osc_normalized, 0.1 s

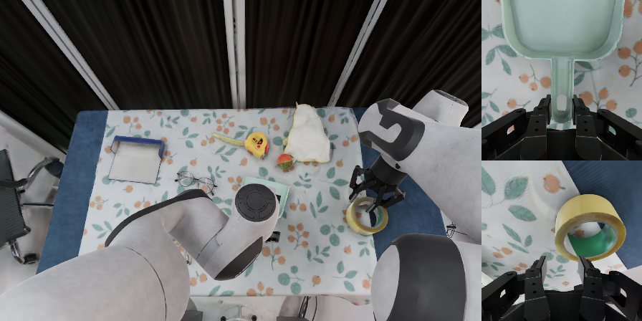R 431 -347 94, -43 27 -86, -53 -85 0, 40. L 329 -56 75, -3 1 -100, -20 -98 -1, 23. Camera 215 -59 876, 38 5 -92, 5 -100 -4

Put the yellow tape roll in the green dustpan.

[0.000, 0.000, 0.007, 0.000, 0.000, 0.000, 0.06, -0.018, 0.008, -0.016, 0.002, 0.002, 0.089, 1.00]
